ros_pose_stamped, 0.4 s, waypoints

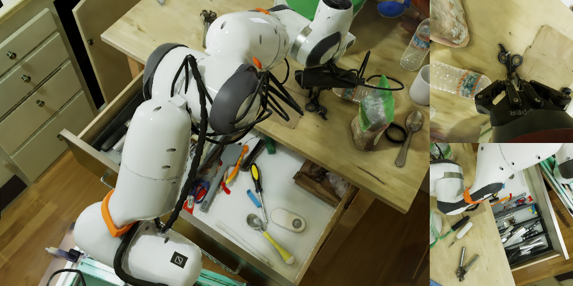R 641 -242 15, 0 -4 -100, -25 97 -4, 19. Camera -185 -219 1032, 48 17 -86, 33 -94 0
pose: {position: {x: 0.6410, y: -0.2424, z: 0.0150}, orientation: {x: 0.124, y: -0.992, z: 0.021, w: 0.003}}
gripper: {position: 0.0188}

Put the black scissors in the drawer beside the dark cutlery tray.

pose: {position: {x: 0.6428, y: -0.2395, z: 0.0607}, orientation: {x: 0.121, y: -0.992, z: 0.020, w: 0.001}}
gripper: {position: 0.0004}
